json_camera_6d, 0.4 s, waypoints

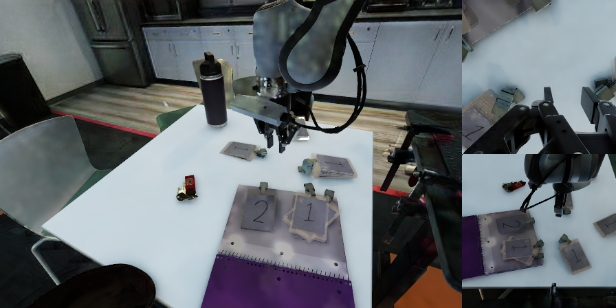R 128 -22 640, 14 77 62, -71 -36 61, 35. Camera 467, -7 -79 -61
{"arm": {"position": [0.128, -0.022, 0.640], "rotation": [-0.689, 0.525, -0.500, -0.711, -0.357, 0.605], "gripper": 0.035}}

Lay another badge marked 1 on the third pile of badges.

{"arm": {"position": [0.183, 0.023, 0.569], "rotation": [0.037, 0.654, -0.756, -0.994, 0.104, 0.042], "gripper": 0.036}}
